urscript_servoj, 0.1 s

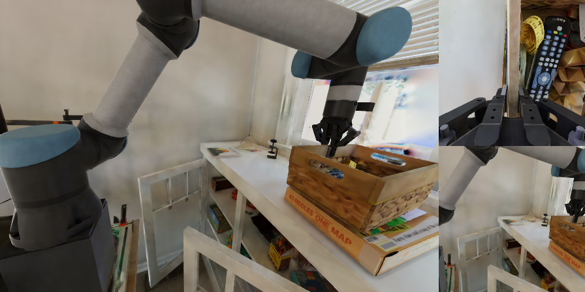R joints -202 -55 68 -103 -90 -20, 724 -150 181, 0 0 -100, -4 -100 0, 12. Camera 213 -420 303, 40 87 -27, 91 -40 6
servoj([-3.5298, -0.9552, 1.1797, -1.7903, -1.5668, -0.3493])
rq_move(219)

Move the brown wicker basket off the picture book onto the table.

servoj([-3.5296, -0.9678, 1.1493, -1.7549, -1.5675, -0.3490])
rq_move(254)
